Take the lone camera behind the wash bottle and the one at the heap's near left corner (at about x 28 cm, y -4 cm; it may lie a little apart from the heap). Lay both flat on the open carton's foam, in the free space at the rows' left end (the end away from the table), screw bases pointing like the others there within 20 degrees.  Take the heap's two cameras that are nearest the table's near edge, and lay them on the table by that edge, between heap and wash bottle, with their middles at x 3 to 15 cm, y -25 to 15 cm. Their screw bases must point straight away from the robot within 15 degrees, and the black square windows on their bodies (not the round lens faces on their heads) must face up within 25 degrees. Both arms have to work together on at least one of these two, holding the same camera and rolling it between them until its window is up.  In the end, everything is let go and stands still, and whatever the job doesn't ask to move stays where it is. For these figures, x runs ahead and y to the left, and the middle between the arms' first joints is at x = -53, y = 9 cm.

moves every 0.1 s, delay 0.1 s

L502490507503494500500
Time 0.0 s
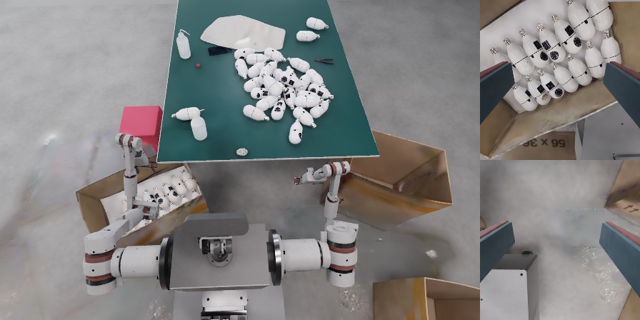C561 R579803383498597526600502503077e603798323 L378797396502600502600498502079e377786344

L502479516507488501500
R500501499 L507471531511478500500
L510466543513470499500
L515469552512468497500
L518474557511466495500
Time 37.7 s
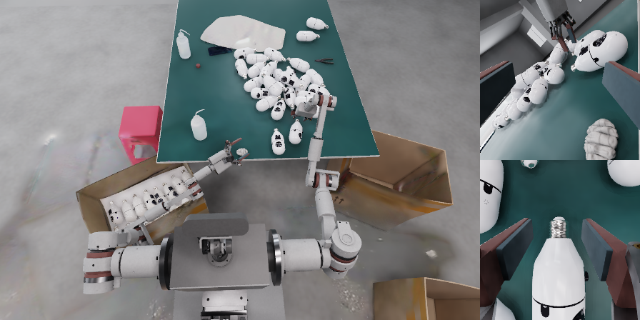C561 R577781469503591541597507477048e578762369 L505767419580500560543570443077e373800324

R500519506
R500513505
R501511503
R501506502499500500460
R500502501499500500460e494499501
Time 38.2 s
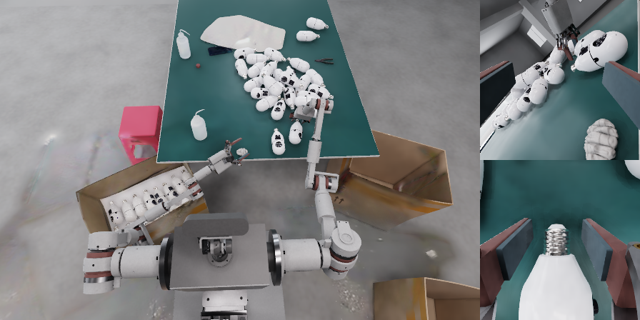C561 R578790472502592540597507477043e578765367 L505767419580500560543570443077e373800324

R499499500500500500464e493500500
R499499500500500500476
R500500500500500500476
R500500500500500500476
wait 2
R500489499
R499478497
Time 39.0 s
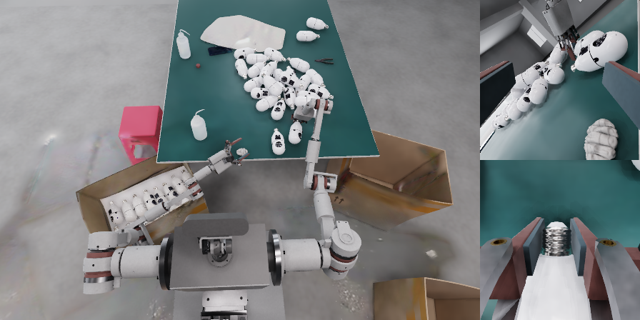C561 R577791472502592539597507477025e576764368 L505767419580500560543570443077e373800324

R494464494501504500490
R489455490500507501490
R471460482499516502490
R457468475499526502490
R448480472500526500490
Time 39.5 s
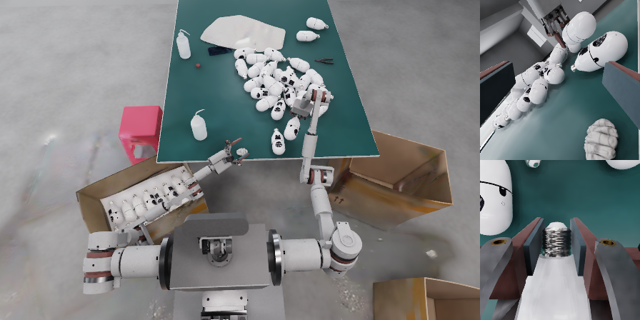C561 R570772464509593536590508457025e569757371 L505767419580500560543570443077e373800324

R445491470500524499490
R447498471501521498490
R451502472501519497490
R464503479501513498490
R474502486501507498490
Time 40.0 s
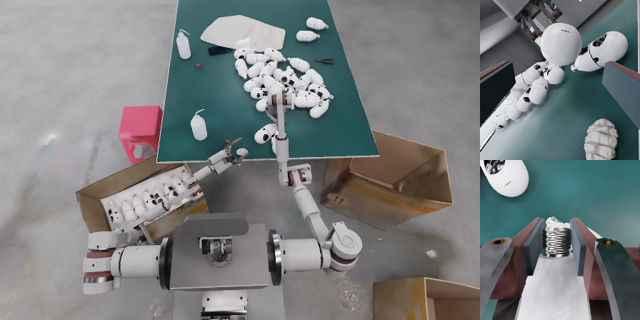C561 R544768448526592530564507424025e547756368 L505767419580500560543570443077e373800324

R488501493500504499490
R496500499
hold
hold
hold
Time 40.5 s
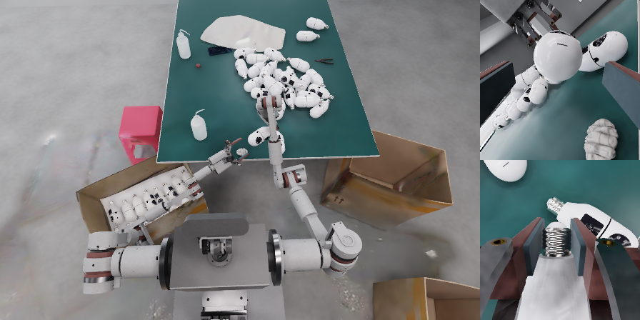C561 R539769445528591529560507421025e542756366 L505767419580500560543570443077e374800324

hold
L508499506
L515498512
L524498517
L530498521
L526499518
L520498513e524497505
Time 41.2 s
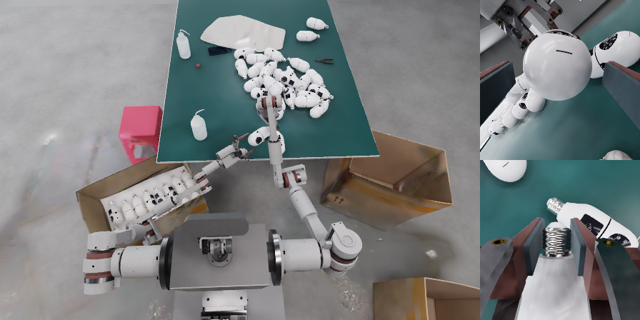C561 R539769445528591529560507420025e542756366 L515767427580500560543570442077e383798330

L513499510e518499501
L510499507
L506499504500500499460
L502499501500500499460
L500500500500500500460
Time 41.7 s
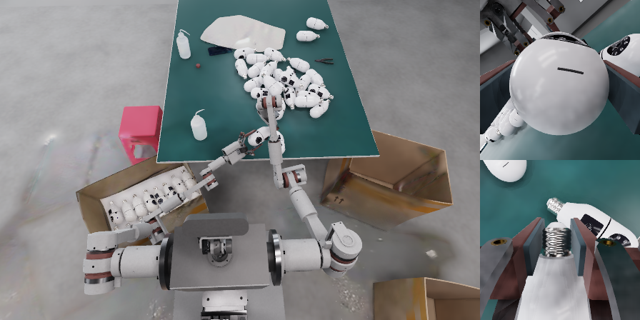C561 R539769445528591529560507420025e542756366 L521766431580500560543569443067e391797332

L500500500500500500460
L500500500500500500460
L500500500500500500460
R500500500500500500507
L500500500499500499490
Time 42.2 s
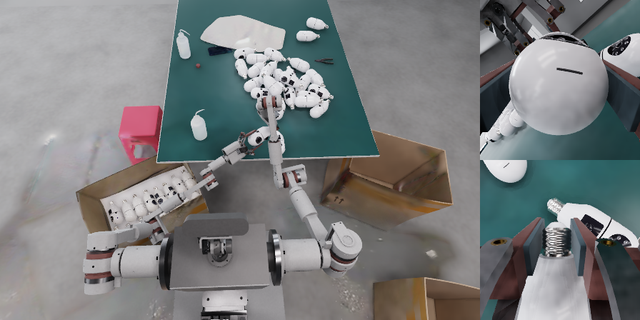C561 R539769445528591529560507420025e542756366 L521766431580500560543569443065e391797331

L500500500493500496490
R500501500500500502500 L500500500488500492490
R500501499500499503500 L500500500481500486490
R500500499500499503500 L499500501475500482490
R500500500500500504500e509500503 L500499501473500481490
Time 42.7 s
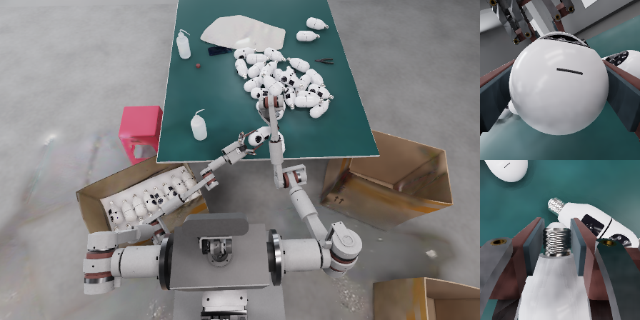C561 R539769446526592530560508421025e543756366 L521766431580500560553547429065e394798329

R500501501499500505500e510500504 L500500500471500480490
R502501501499500505500 L499500500470500479490
R500500500500500505500 L499499501471499479490
R500500500500500505500 L500500501472499480490
R500501500500500505500 L500499501471500479490e516502488
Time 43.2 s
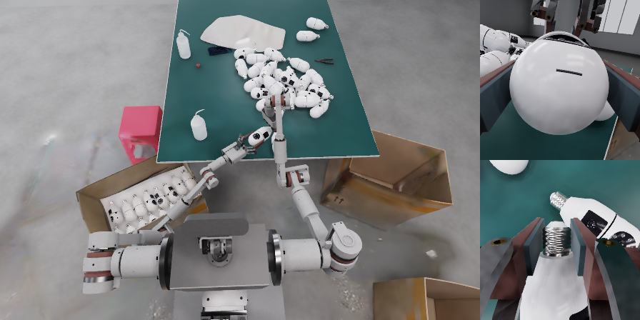C561 R539769446518594528561512422025e546757367 L521766431580500560559482421065e405801320

R500501500500500505500 L499499501471500479490e513501490
R500500500500500504500 L499500500472500480490
R500500500500500504500 L499500501472500481490
R500500500500500504500e509500503 L499500501473500481490
Re509500503 L499498501480499486490e503500497
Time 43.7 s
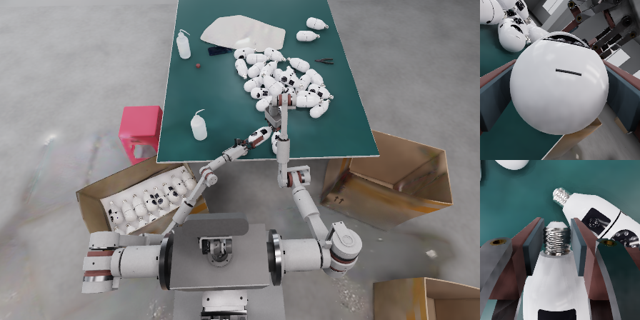C561 R539769446510596528560517422026e547757367 L521767432580501560540425447065e415802314

R502500501500501501500 L500499501486499490490e493501504
L500500500495500496490
L500501500
hold
hold
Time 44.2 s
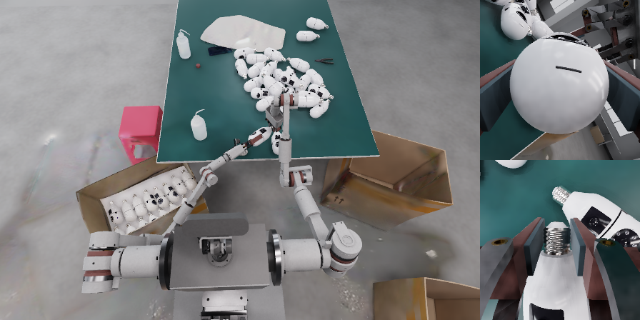C561 R539770445508596528560517422025e549757368 L521767432580501560530413461065e415802313

hold
R500500500500500501490
hold
L499500500500500500514e486501509
L500500499500500500514e482501512
L492500492499500500513
L482500487
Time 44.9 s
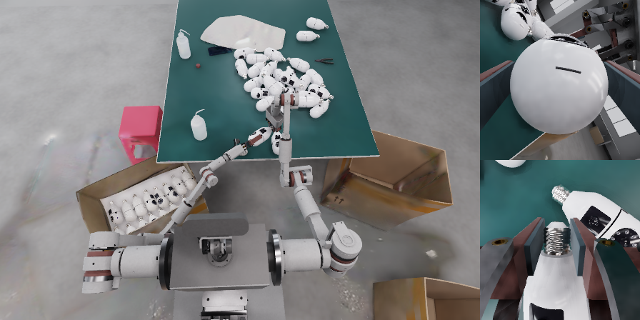C561 R539770445508596527560518422025e549757368 L520766431580501560530413461075e410802314

R504501506499497500490 L469499479e461512491
R509502511499494500490 L460499472e451514487
R499504510499485501490 L458498470
R486505508499477502490 L459495470
R480507509499471503490 L470496477
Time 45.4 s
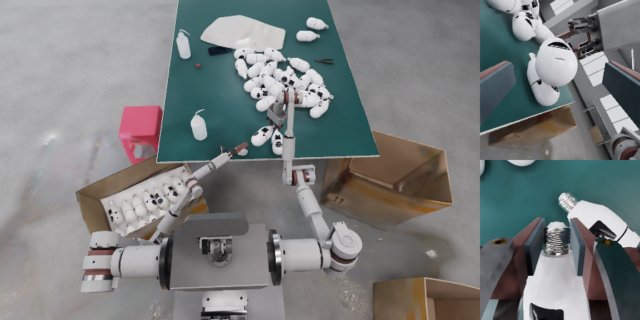C561 R539771449502596527572517433024e552756369 L502765418579501561530413461077e396808306

R476508510500467503490 L479496484
R475509509502467503490 L490498492
R476509509503467503490 L499499498
R480518507504473502490 Le487498508
R485527505504480502490 Le486498508
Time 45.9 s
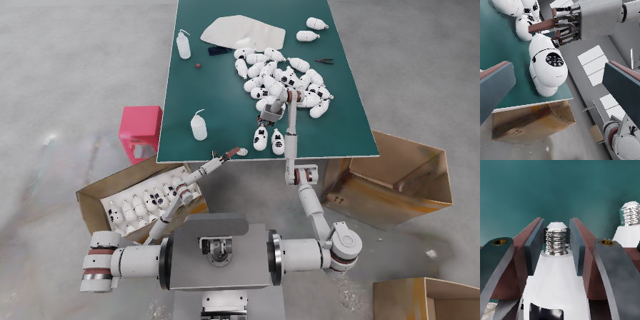C561 R525776454480595525597523488024e555757370 L494764412579501561530413462077e389810301

R492529502502489502490
R498528500500497500490
R499522499
R500516499
R500508500
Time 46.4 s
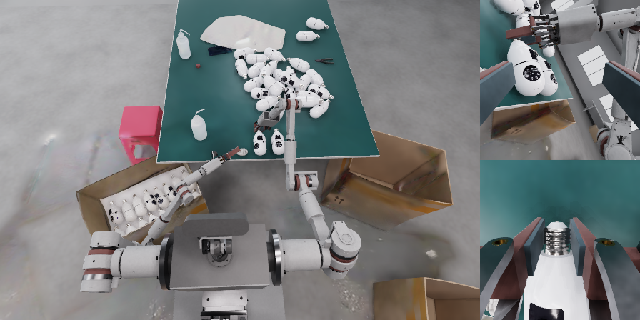C561 R522789455475594524597525503024e556763366 L495764412579501561530413462077e386809302

Le493499504
Le494499503
hold
hold
hold
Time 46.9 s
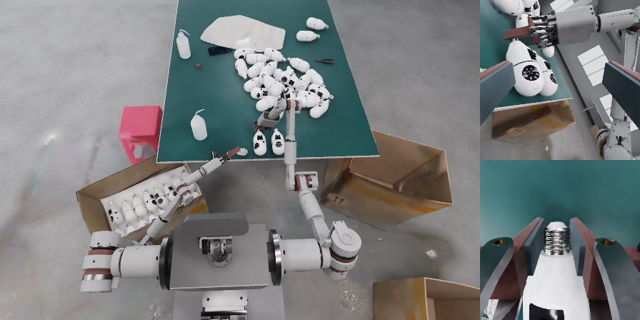C561 R522789455475594524597525503025e556764366 L495764412579501561530413462077e385809303

hold
R500500500500500500523
R500500499500500500523
R502491497500499500518
R505481495
R508470489
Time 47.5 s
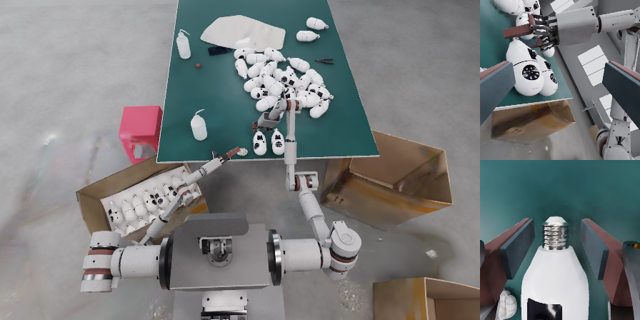C561 R522788454475594523597525504045e557763366 L495764412579501561530413462077e385809303

R511458486
R511457481500501501533
R510460478500501501533
R507471482501500500523
R505481487501500500507
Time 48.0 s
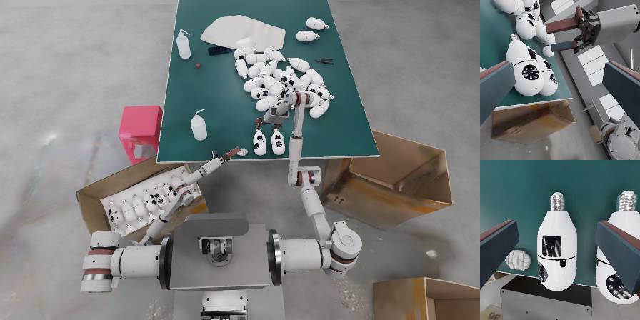C561 R528768444475594523597525504074e558758370 L495764412579501561530413462077e385809303

R503490494
R501497499
hold
hold
hold
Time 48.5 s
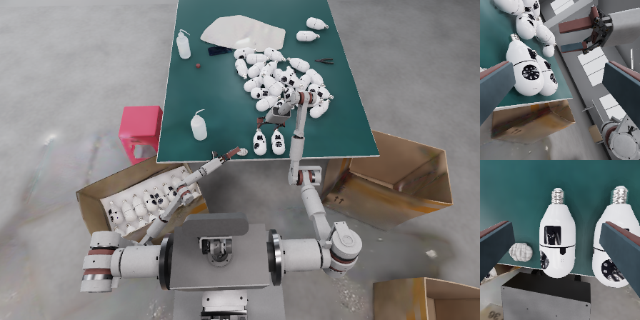C561 R529765442475594523597525504077e558757370 L495764412579501561530413462077e385809303

hold
hold
hold
hold
hold
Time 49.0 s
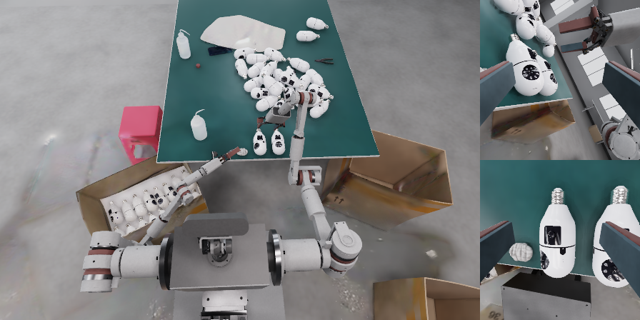C561 R529765442475594523597525504077e558757370 L495764412579501561530413462077e385809303

hold
hold
hold
hold
hold
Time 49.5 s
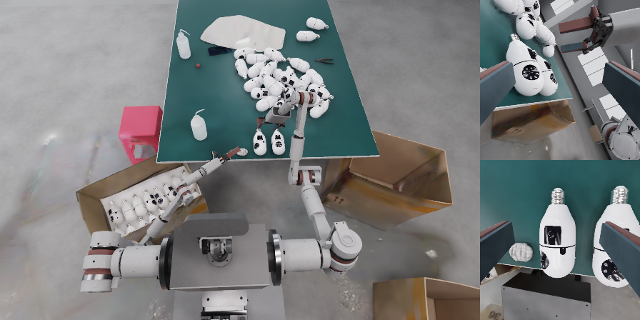C561 R529765442475594523597525504077e558757370 L495764412579501561530413462077e385809303

done
